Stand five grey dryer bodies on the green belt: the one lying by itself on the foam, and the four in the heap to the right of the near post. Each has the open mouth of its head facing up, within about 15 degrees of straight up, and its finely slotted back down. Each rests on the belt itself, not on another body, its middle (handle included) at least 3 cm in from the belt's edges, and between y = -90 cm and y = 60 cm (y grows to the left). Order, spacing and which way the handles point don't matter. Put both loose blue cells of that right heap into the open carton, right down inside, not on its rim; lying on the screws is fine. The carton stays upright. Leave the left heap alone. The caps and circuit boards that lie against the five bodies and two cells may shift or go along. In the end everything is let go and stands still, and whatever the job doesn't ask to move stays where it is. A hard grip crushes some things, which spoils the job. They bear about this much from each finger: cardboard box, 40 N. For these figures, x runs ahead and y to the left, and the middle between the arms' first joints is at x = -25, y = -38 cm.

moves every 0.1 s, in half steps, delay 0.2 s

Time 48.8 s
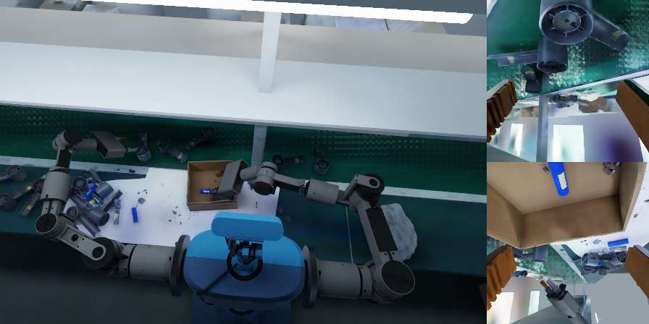C557 R471765396432571519474501403068 L375768447552569551431498572068

hold
hold
hold
hold
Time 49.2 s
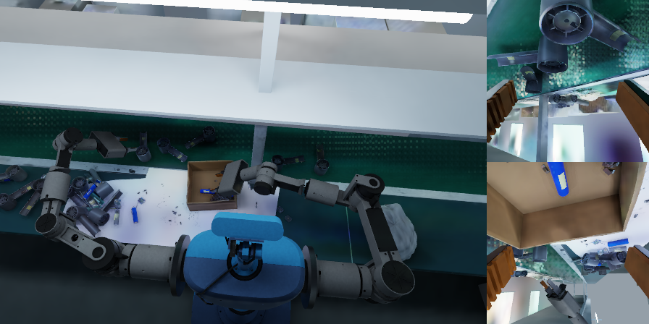C557 R471765396432571519474501403068 L375768447552569551431498572068

hold
hold
hold
hold
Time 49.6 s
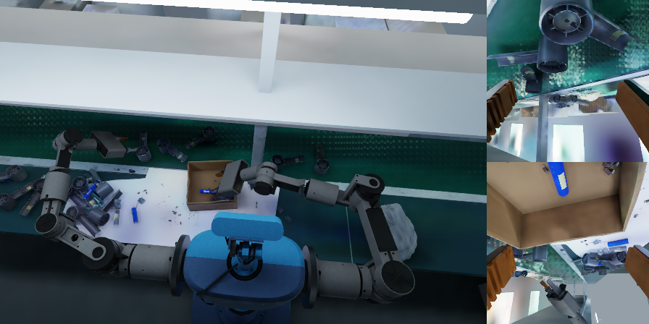C557 R471765396432571519474501403068 L375768447552569551431498572068

done
